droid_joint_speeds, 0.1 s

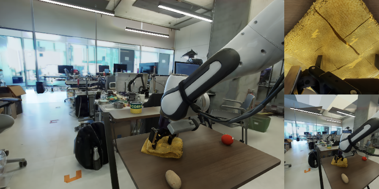R joints 18 72 -7 -65 8 149 5, 770 188 12, 21 3 -98, -10 99 1, 89. Camera 263 526 361, 90 -40 -17, -40 -92 4

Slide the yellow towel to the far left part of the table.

[0.04, 0.04, -0.01, 0.07, 0.00, -0.04, 0.05, 0.00]
